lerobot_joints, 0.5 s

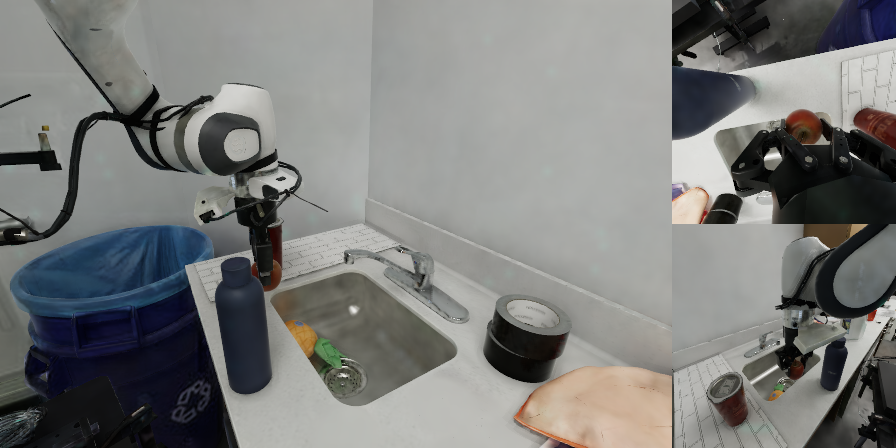R joints 16 7 4 -138 2 146 44, 469 175 117, 0 3 -100, 42 91 3, 62. Camera 173 -342 447, 65 67 -36, 71 -70 -1
{"j1.pos": 16.2, "j2.pos": 7.3, "j3.pos": 3.7, "j4.pos": -138.0, "j5.pos": 1.6, "j6.pos": 145.9, "j7.pos": 44.0, "grip.pos": 71}

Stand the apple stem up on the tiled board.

{"j1.pos": 27.7, "j2.pos": 19.3, "j3.pos": 8.6, "j4.pos": -119.8, "j5.pos": -4.8, "j6.pos": 138.4, "j7.pos": 61.2, "grip.pos": 25}
